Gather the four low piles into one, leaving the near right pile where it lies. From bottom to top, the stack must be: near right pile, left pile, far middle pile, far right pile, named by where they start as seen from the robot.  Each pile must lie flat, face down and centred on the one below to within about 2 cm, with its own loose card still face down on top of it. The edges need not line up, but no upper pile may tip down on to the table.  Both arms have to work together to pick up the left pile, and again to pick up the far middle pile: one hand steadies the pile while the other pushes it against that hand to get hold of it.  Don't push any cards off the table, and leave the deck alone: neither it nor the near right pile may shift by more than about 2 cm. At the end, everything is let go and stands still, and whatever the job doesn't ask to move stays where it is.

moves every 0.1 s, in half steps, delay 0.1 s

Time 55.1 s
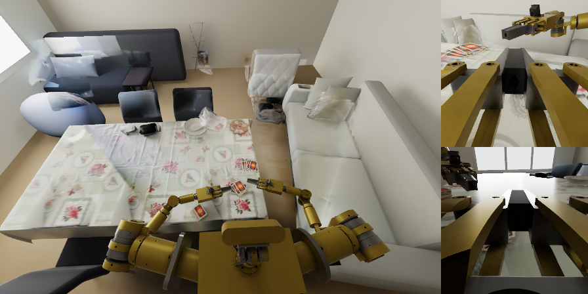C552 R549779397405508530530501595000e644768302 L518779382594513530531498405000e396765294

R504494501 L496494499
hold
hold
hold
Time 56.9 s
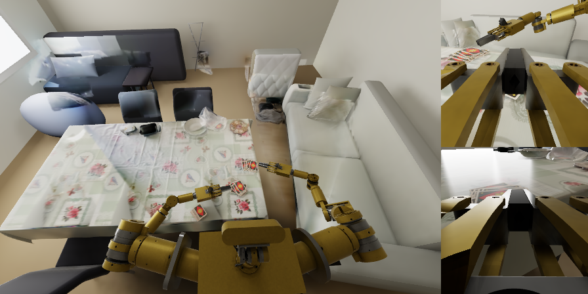C552 R577792439414524544546501589000e656756331 L517776382594513530531499405000e394765294

hold
R500502500
R500504500
R498504501
R498504501
R500504500
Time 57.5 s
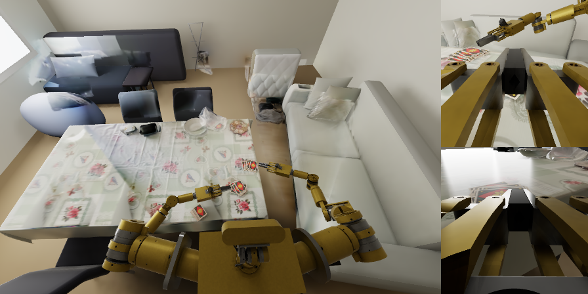C552 R577793439414524544546500589000e656756331 L517776382594513530531499405000e394765294

R500506500
R500506500
R498504501
R498504501
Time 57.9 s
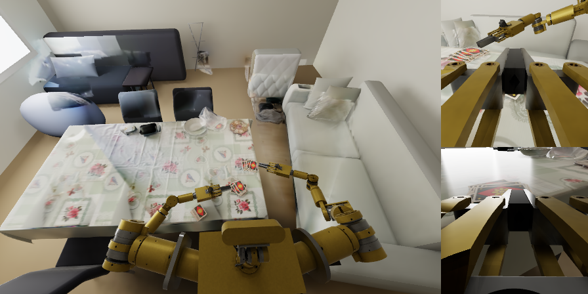C552 R577794439414524544546500589000e656756331 L517776382594513530531499405000e394765294

R499504498
R499506498
R500506500
R498502501
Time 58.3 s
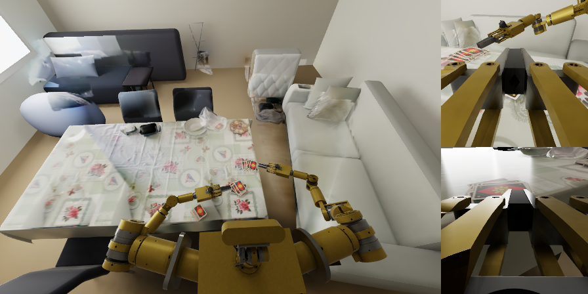C552 R577795439414524544546500589000e655756332 L517776382594513530531499405000e394765294

R496500501
R494500500
R494500500
R496500499
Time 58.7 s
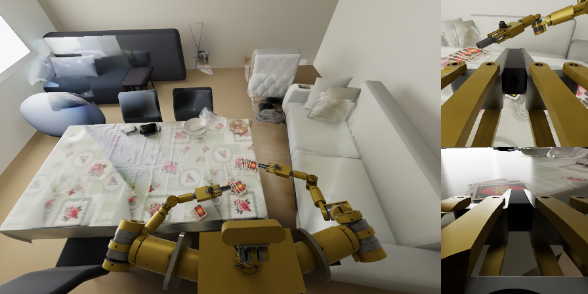C552 R576795439414524544546500589000e655756332 L517776382594513530531499405000e394765294

R496500499
R494500502
R494502502
R496500499
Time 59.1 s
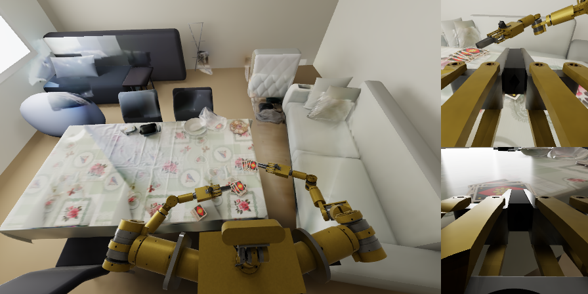C552 R575795439413524544546500589000e654756332 L517776382594513530531499405000e394765294

R496500499
hold
hold
hold
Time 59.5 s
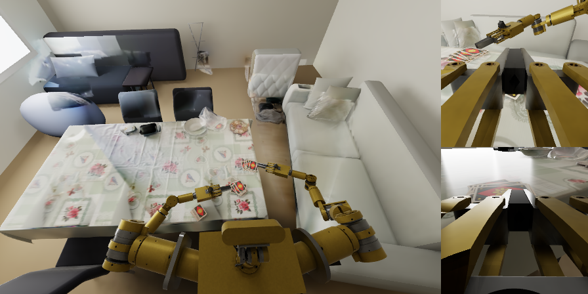C552 R575795439413524544545500589000e654756332 L517776382594513530531499405000e394765294

hold
R498500501
R496500501
R494500500
R492500500
R490500501
R488498502
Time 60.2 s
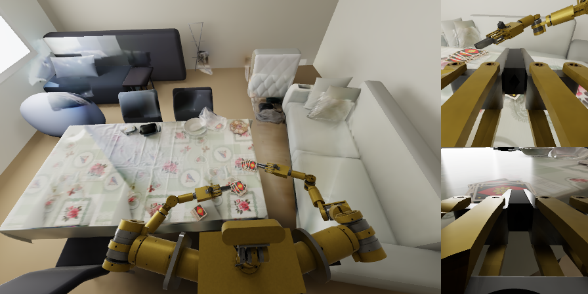C552 R573795439414524544546500589000e653756332 L517776382594513530531499405000e394765294

R484498503
R480500502
R476498503
R472498504
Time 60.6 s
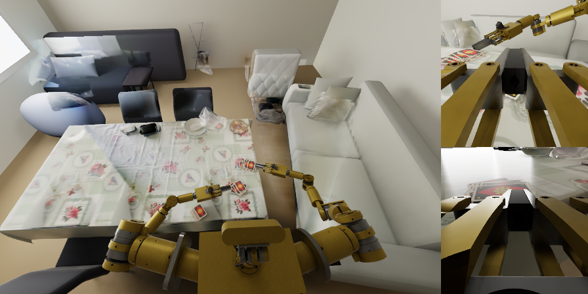C552 R570796440414524544546500589000e651757332 L517776382594513530531499405000e394765294

R470498503
R470498503
R471498503
R475498501
